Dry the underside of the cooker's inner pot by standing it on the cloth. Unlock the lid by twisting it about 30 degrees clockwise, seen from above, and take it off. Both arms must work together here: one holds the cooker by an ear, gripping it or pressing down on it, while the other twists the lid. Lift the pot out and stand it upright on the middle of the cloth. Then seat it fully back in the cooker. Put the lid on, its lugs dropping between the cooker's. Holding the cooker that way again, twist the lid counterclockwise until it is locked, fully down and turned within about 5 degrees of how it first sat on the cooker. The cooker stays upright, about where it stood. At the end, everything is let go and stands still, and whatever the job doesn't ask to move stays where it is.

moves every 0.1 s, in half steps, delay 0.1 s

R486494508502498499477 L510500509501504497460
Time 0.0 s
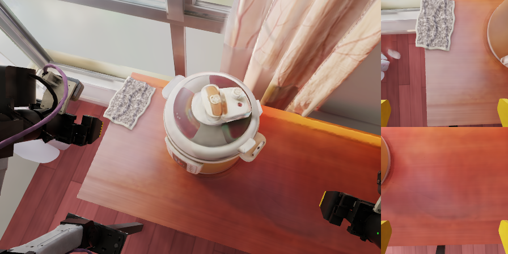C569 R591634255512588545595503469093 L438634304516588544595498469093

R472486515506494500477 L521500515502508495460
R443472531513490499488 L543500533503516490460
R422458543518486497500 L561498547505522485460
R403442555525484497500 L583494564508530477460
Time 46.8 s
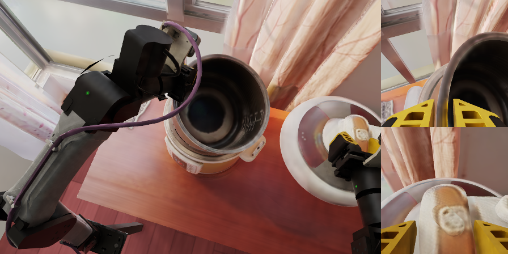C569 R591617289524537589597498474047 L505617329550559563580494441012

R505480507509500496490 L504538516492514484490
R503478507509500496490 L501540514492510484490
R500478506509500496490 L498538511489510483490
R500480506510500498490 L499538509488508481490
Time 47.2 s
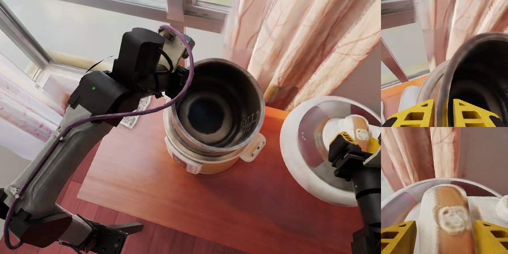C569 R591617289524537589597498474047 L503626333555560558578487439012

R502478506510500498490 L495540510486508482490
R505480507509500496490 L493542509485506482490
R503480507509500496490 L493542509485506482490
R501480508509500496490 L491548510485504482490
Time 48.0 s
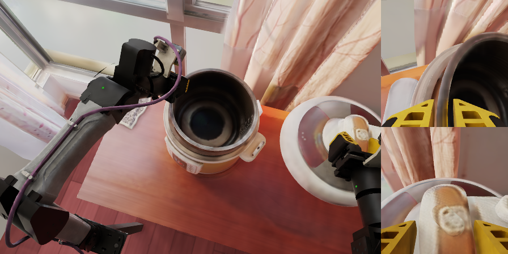C569 R591617289524537589597498474047 L502644337563561548574470440012

R501480508509500496490 L497542497499502492490
R501478508510500498490 L497532497500502494490
R503480507510500498490 L496530495
R505478507509500496490 L496536495
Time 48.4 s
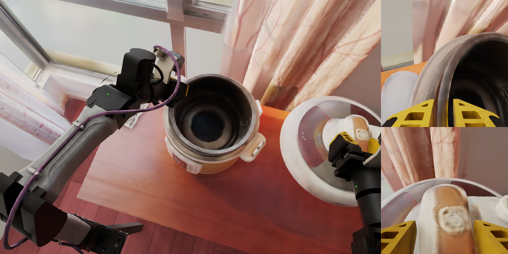C569 R591617289524537589597498474047 L502649337565559548573467441012

R503480507509500496490 L498534494
R501480508509500496490 L498530494
R500478506509500496490 L496528495
R503480507509500496490 L496526495
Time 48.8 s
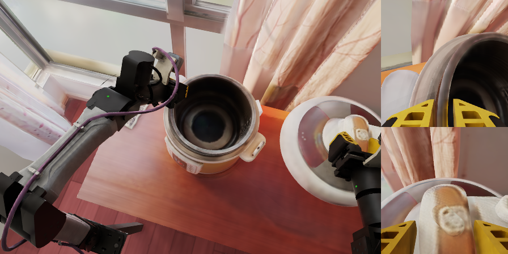C569 R591617289524537589597498474047 L501650337566558548573465441012

R505480507509500496490 L496526495
R505480507509500496490 L497524497500502504490
R502480506510500498490 L495524498498502507490
R500480506510500498490 L497524497498502507490
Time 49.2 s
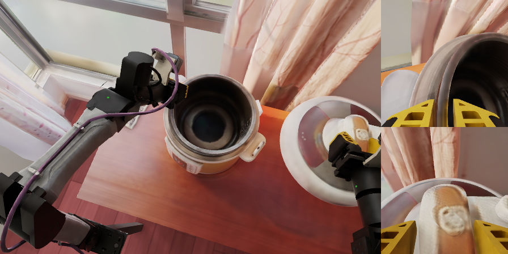C569 R591617289524537589597498474047 L501651337567557548572465441012

R500480506509500496490 L497524497497502508490
R501480508509500496490 L497524497497502508490
R503478507509500496490 L495522498497500508490
R505478507509500496490 L495522498497502508490
R503480507509500496490 L495522498497500508490
R503480507509500496490 L495522498497500508490
R500480506510500498490 L497520497497502508490
R503478507510500498490 L495520498496502506490
R503478507509500496490 L497520497496502506490
R503480507509500496490 L496520495496502506490
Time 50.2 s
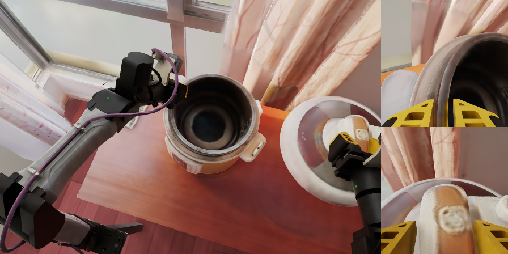C569 R591617289524537589597498474047 L501651337567556548572465440012

R501480508509500496490 L498520494496502506490
R503480507509500496490 L497520497496500506490
R503480507509500496490 L497518497495500504520
R503478507509500496490 L497518497495500504520
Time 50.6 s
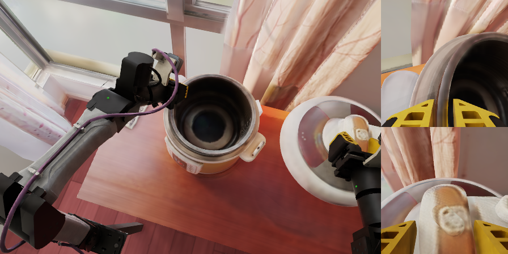C569 R591617289524537589597498474047 L501651337567556548572467439013

R503478507509500496490 L497518497492498501516
R503480507509500496490 L502502499492494495500
R503480507509500496490 L502500499491492493500
R503480507510500498490 L502500499491492493500
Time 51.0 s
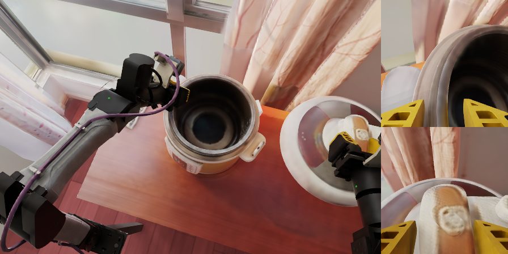C569 R591617289524537589597498474047 L501653336565559547572471437030

R490480513510500498490 L502486499491494493500
R474480516510502498490 L500470500493494494500
R454480524511504496490 L497450503494498496500
R433480532512504498490 L493432505
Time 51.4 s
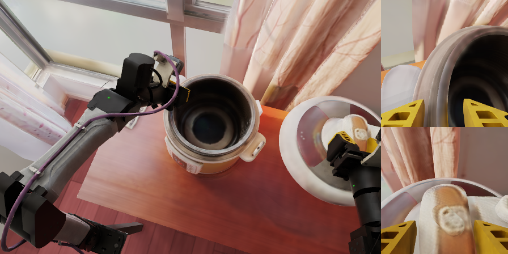C569 R589617289526538589596497474047 L501653336565560547573469439030

R413480542513506499490 L484430515501508497500
R406480550513510499490 L471428524507514495500
R403478555513516499490 L452440536509526496500
R404464557517520500490 L444452539511538500500
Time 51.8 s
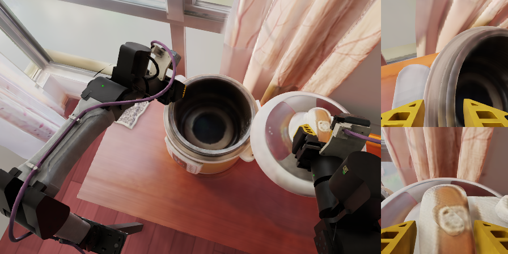C569 R571620295521540589598496479047 L496650339563565542573468440030

R405446554522526500490 L442458538513548499500
R409436548526528501490 L443460531513554501500
R411436548526530501490 L457460517513550499500
R414446544522532500490 L470458505514546497500
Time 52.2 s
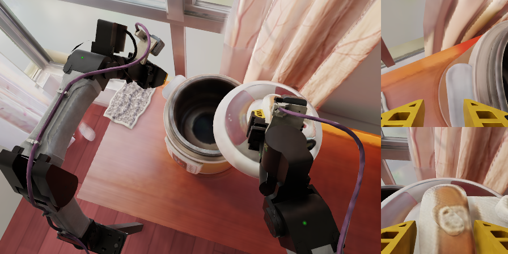C569 R548621305521540589598495479047 L484650349565568532566470431030

R419456545520532501490 L493458488512536493500
R421466539514532499490 L506456483512526491500
R434478528510530498490 L511456483511518489500
R446484521505530496490 L512452493513514489500
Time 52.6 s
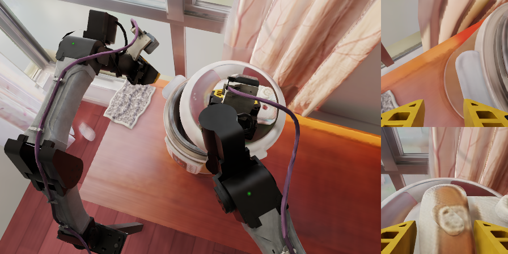C569 R527617315524533591597499475047 L480651348567570523557470423030

R469502510502528495490 L513450499515510488500
R486516503500528494490 L512450504516508487500
R510530494500526494490 L510458503513506490500
R526534490499526492490 L506464504512504493500
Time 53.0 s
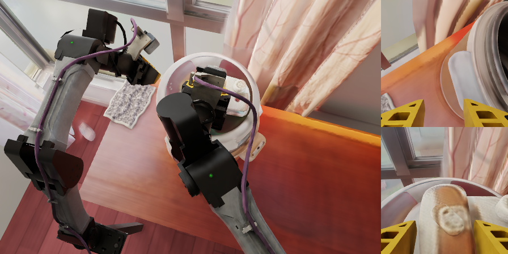C569 R515619320525532591596502473047 L481649347570568521553470421030

R534520487499524492490 L502468506511502496500
R535512486501522491490 L501480504507500497500
R533504485501520491490 L499488503
R533504485501520491490 L499492503
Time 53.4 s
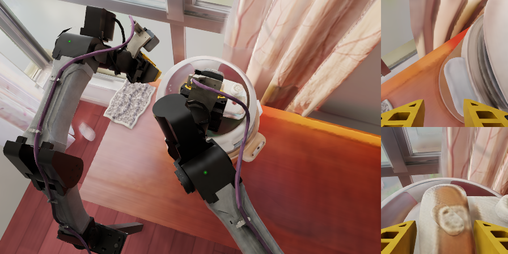C569 R515622320527534590596503471047 L482646348572566522551471419030

R531504486503518490490 L498492501
R531504486502518489490 L498494501
R531500486500516489490 L497494499
R526486485503514492490 L497496497
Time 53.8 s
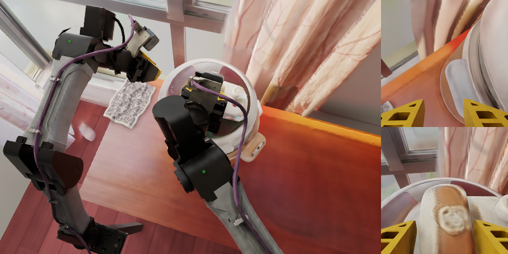C569 R516625320530534589595501468047 L482646348572565523551472419030

R523480487505512496490 L499496496
R517482489503510497490 L499498496
R512484491501506497490
R507486491 L499506498
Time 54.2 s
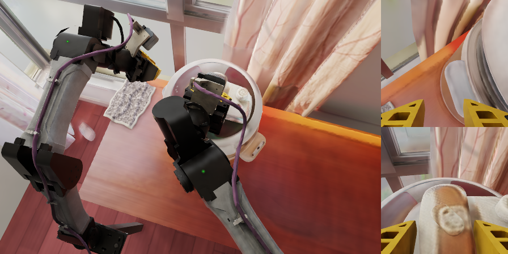C569 R518624319535532588593499463047 L481644348572565524551473418030

R503488492 L500508500
R502488493 L500506500
R500488496 L500504500
R501486497 L500504500
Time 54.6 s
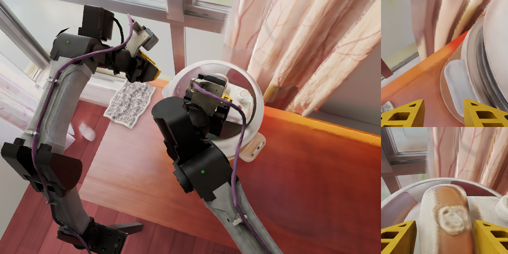C569 R518625318537532587593497462047 L481645348572565524551473419030

R501484497
R502488499
R502494499
hold
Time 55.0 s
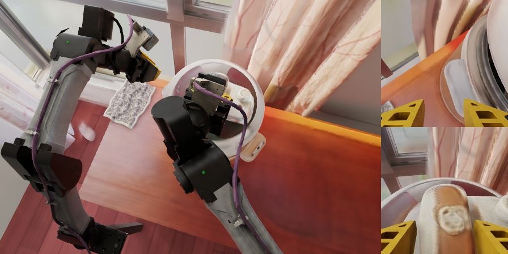C569 R518623318536532587593498462047 L481645348572565523551473419030

hold
R500510500503500501490 L499502503500500500469
R500522500 L501502502500500500469
R498538501503502503490 L499502503500500500489
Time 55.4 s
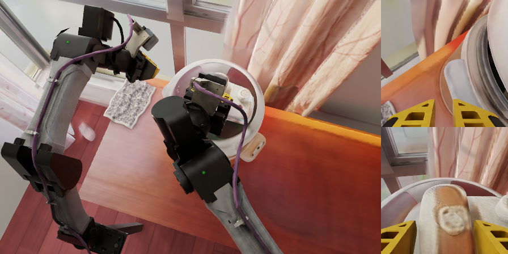C569 R518623318536532588593498462047 L481645348572565523551472419005

R495552504
R494554507
R493550505
R496538500
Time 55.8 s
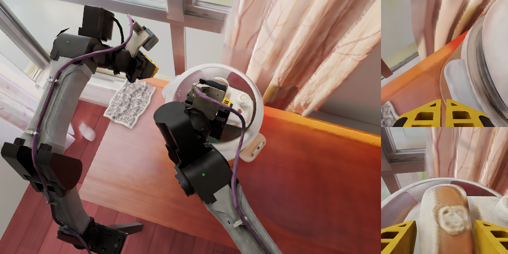C569 R519628318537533587592498462047 L481645348572565523551472419000

R497528497506502504490
R500518489508502503490
R502512484508502503490
R505512485506502504490 L510510492
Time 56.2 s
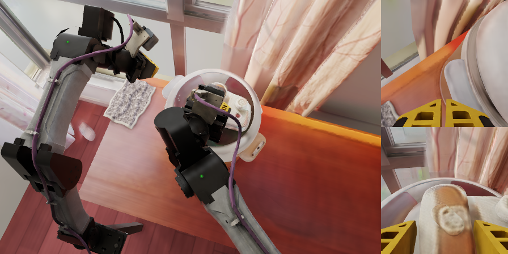C569 R519632316536533587593498462047 L481645348572565523551472419000

R505512490505504502490 L521516483
R502516495504504500490 L535524469
R501524497 L547512462
R498530505 L551498465508500499500
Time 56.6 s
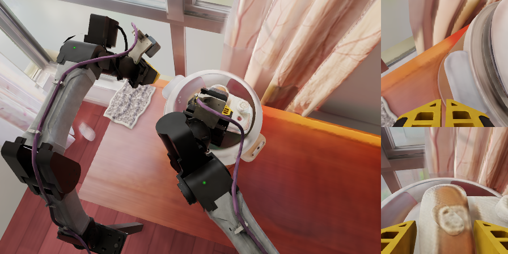C569 R519631314536532588592500462047 L483652345571567521552469420000

R495532510499500498490 L544490474512500498500
R496532517 L526492490510498498500
R493536522495498498490 L515500494508498499500
R492542523492498497490 L512506498506498500500
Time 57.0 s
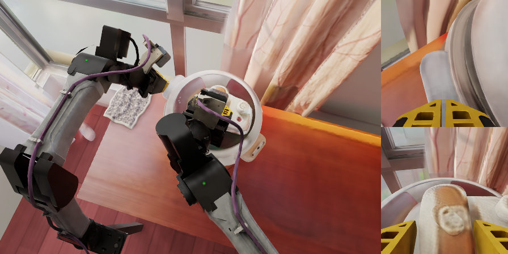C569 R519631314536531588592500462047 L488654341572566521551470419000

R490546523490496495490 L512508493506500500500
R487552522487494494490 L512506493506500500500
R485556523485494495490 L512508493506500500500
R487560522484492493490 L512516491
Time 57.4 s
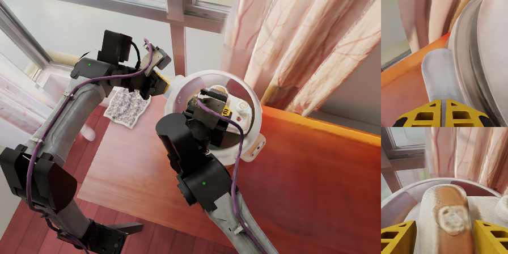C569 R519631314535532588593500463047 L489656341572566523552472419000

R489564521484492493490 L510524492
R491570521482492492490 L510530492
R492578518481492490490 L509538490
R492584518479492489490 L508546488493500505500
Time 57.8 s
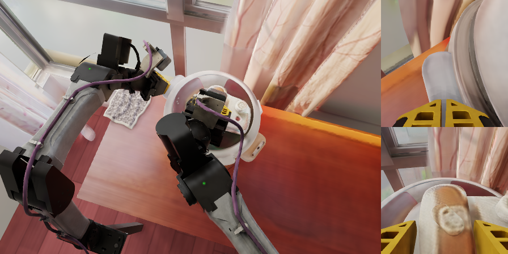C569 R518632315534533588593500464047 L489656342573563526551474418000

R492590518476492488490 L506554487491500505500
R493596516473494487490 L506554487490500506500
R493602516472494487490 L505554485486500508500
R493602516472494487490 L502554484484500508500
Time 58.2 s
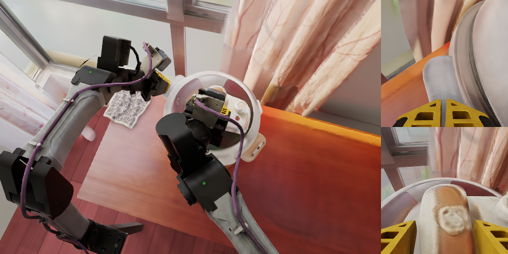C569 R518632315533533588594499465047 L490656342574560528551477417000

R493600516472494487490 L502554482482500509500
R493600516474494489490 L502554482482500509500
R493600516474494489490 L502554482482500509500
R493600516474494489490 L502552482484500508500
R493600516474494489490 L502552482484500508500
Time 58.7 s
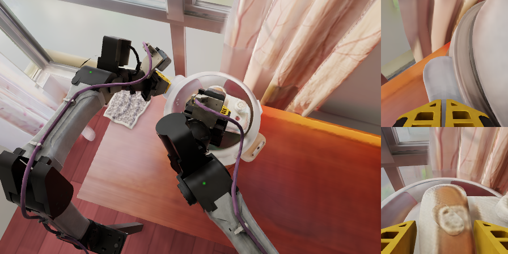C569 R518632314533533588594498466047 L490656342575560528550477417000

R493598516474496489490 L502552482484500508500
R493596516475496490490 L502554482482498509500
R494594513475496490490 L502554482482498509500
R495592508475494490490 L501552480482498509500
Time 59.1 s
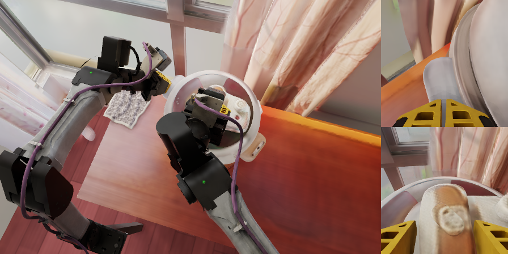C569 R518633316533533588594498465047 L490656343575560529550477417000

R496582501476496492490 L499554481480498510500
R496582500476496492490 L499554481481500512500
R497580499476496492490 L499554481481500512500
R497566499478496493490 L499552481481500512500
R498552501483496494490 L499552481482498509500
R498526501488498496490 L500552483482498509500
R500498500495498498490 L499552481481500512500
R498470501494502502490 L499554481481500512500
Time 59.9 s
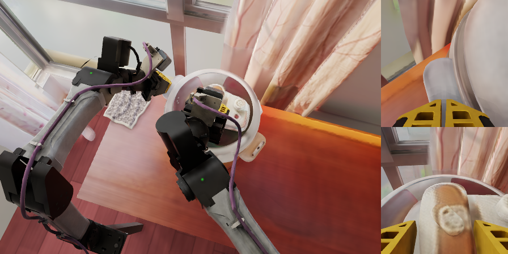C569 R518634317533533588594497466047 L490656343575559529550477417000

R497438499497506503490 L499552481481500512500
R494410490499508503490 L500552483482500509500
R496396489504508505490 L500552483482498509500
R497402486510506505490 L500552483482498509500
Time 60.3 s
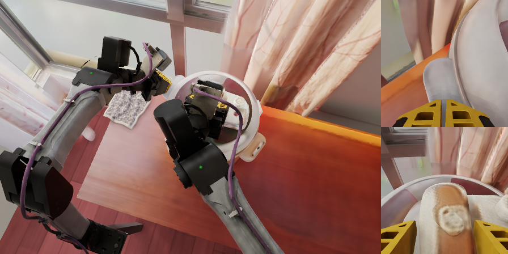C569 R518634319535542584593495464047 L490656343575559529550477417000

R498406484516504507490 L499554481481500512500
R501410480519504505490 L499552481481500512500
R503410480522504507490 L499552481481500512500
R502408482524504506490 L499552481480498510500
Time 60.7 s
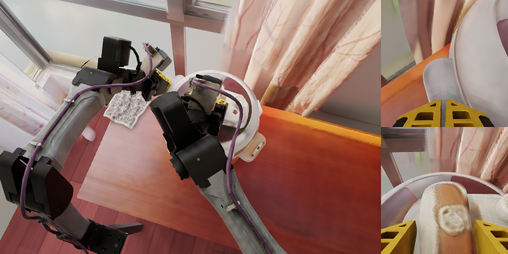C569 R517634319535546582593493464047 L490656343575559529550477417000

R502408482524504506490 L500552483482498509500
R507410484524506506490 L500552483483500511500
R508416486526506505490 L499554481481500512500
R508428488523508504490 L499554481481500512500
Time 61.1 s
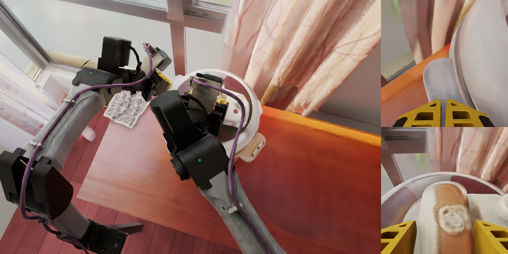C569 R517631319534546582593494465047 L490656343575559529550477417000

R511440489519508504490 L499552481480498510500
R514444492519508504490 L499552481480498510500
R517448493517506504490 L499552481481500512500
R513458495512504504490 L499554481481500512500
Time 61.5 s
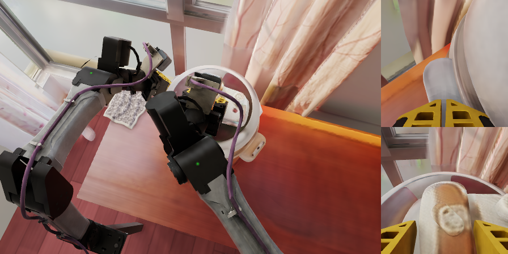C569 R517627318535542584593495463047 L490656343575559529550477417000

R508474499508502503490 L499552481481500512500
R501498504 L500552483482498509500
R495516508 L500552483482498509500
R492522507494496500490 L499552481481500512500
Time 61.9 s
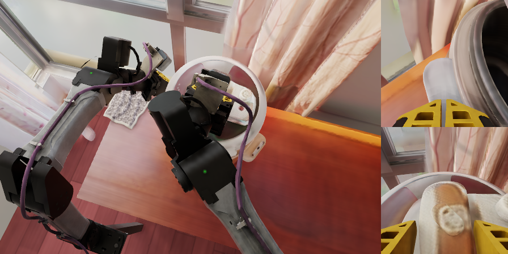C569 R519620317537536585592500460047 L490656343575559529550477417000

R492522507493496498490 L499554481481500512500
R488540509494496500490 L499552481481500512500
R485556512492494501490 L499552481482498509500
R484572515490494502490 L500552483482498509500
R484582513487494501490 L499552481481500512500
R488568507490496502490 L499554481481500512500
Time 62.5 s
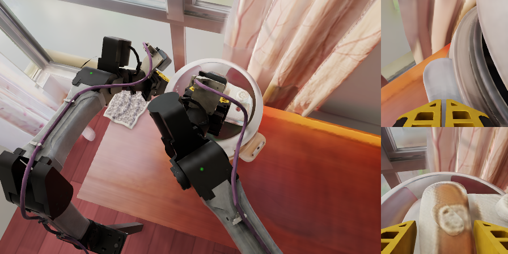C569 R517625318536538585592499461047 L490656343575559529550477417000

R493554503495498504490 L499552481481500512500
R497542497 L500552483482498509500
R499534492 L500552483482498509500
R504522483 L499552481481500512500
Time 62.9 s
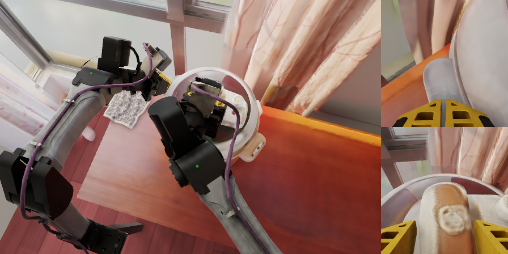C569 R516632318535540585593498462047 L490656343575559529550477417000

R507522478 L499554481481500512500
R508528477 L499552481481500512500
R507530478 L500552483482500509500
R506530483 L500552483482498509500
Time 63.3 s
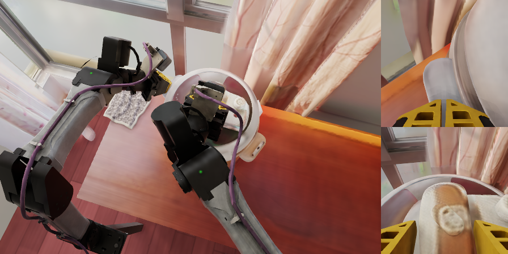C569 R518632317535539585593499462047 L490656343575559529550477417000

R505528485 L499552481480498510500
R503530492494500500490 L499554481481500512500
R501534497493500498490 L499552481481500512500
R499536503491498499490 L499552481481500512500
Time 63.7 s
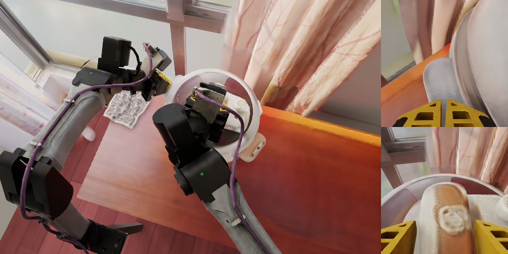C569 R518632316535538586593500462047 L490656343575559529550477417000

R497540508489498498490 L499552481480500510500
R497544508486496497490 L500552483482498509500
R493548509484494498490 L500550483482498509500
R491550510483494496490 L499552481481500512500
R491554510481492495490 L499552481481500512500
R492558507479490495490 L499552481481500512500
R492562507479490495490 L500552483482500509500
R492568507477490496490 L500550483482498509500
R493576505474490495490 L500552483482498509500
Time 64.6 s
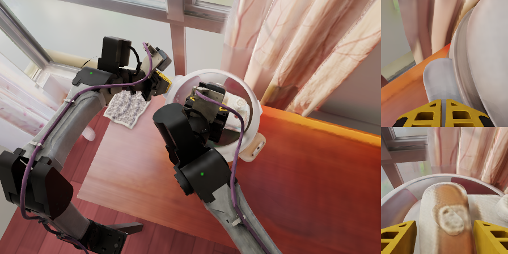C569 R518632316534539586593499464047 L490656343575559529550477417000

R493582503473490496490 L499554481481500512500
R492586501472492494490 L499554481481500512500
R490592497469492493490 L499552481481500512500
R490598497467490492490 L499552481480498510500
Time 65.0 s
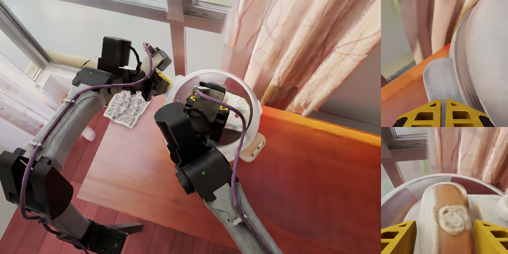C569 R518632317533540586593499465047 L490656343575559529550477417000

R490598497467490492490 L499552481480498510500
R490598497467490492490 L499552481483500511500
R490598497467490492490 L499554481481500512500
R490598497469492491490 L499554481481500512500
R490596497469492491490 L499552481480498510500
R492590497470492490490 L499552481480498510500
R493576492476494492490 L499552481481500512500
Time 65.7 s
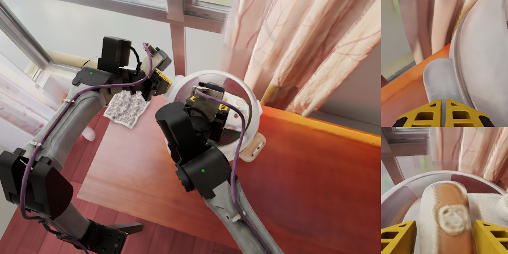C569 R518635317532542585594497466047 L490656343575559529550477417000

R493566488477494492490 L499554481481500512500
R493566488477494492490 L500550483482500509500
R496564489477496492490 L500550483482500509500
R498564488477496492490 L500550483482500509500
R496566484474494489490 L500572483482500509500
R495568483473490485490 L500590483482500509500
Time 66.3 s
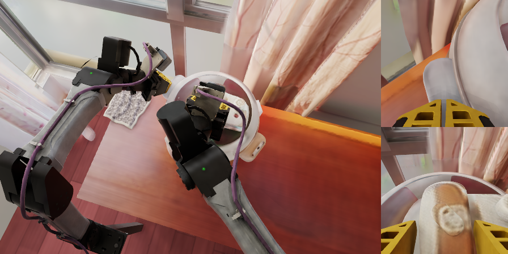C569 R518636318532543585594497466047 L490656343575559529550477417000

R495570481470490484490 L499598481482500509500
R496570480470484484490 L496598480479498512500
R496572480470480484490 L496598478474498515500
R498574479468472484490 L494598479470496516500
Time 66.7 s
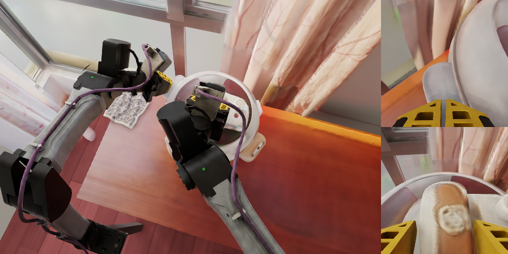C569 R518636318532542585594497466047 L491656343577555531548480415000

R493574477466464485490 L493598477470496516500
R491576476465456488490 L493598477470496516500
R491578476463454487490 L493598477469496519500
R491578476463452487490 L491598476469496519500
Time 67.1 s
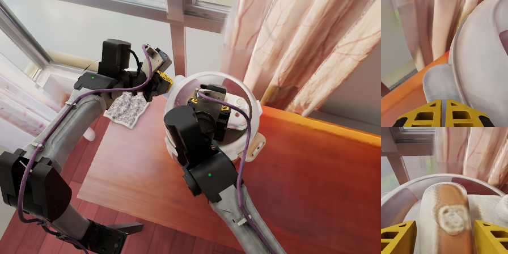C569 R518636317525541588596498474047 L491656343578554532548481414000

R491578476464452486490 L491598476469496519500
R491570478467452487490 L491598476469496519500
R491562478470452488490 L491598476469496519500
R492556480472456489490 L491598476469496519500
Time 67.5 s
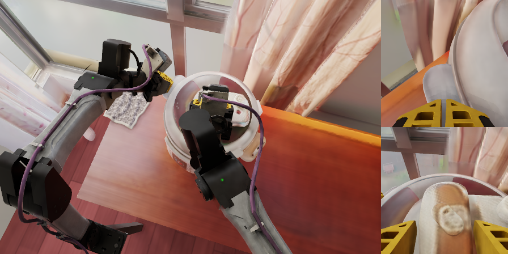C569 R518636317512541590599498488047 L491656343578554532548481414000

R493554481476458488490 L491598476469496519500
R493548481479462489490 L491598476469496519500
R493544483481462490490 L491598476469496519500
R493538483483460489490 L491598476469496519500
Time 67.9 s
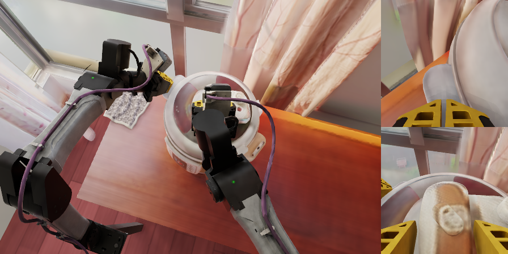C569 R519636317501542591600498500047 L491656343578554532548481414000

R493536483483464489490 L491598476469496519500
R493538483483466489490 L491598476469496519500
R493538483486466491490 L491598476469496519500
R493538483486468491490 L491598476468496517500
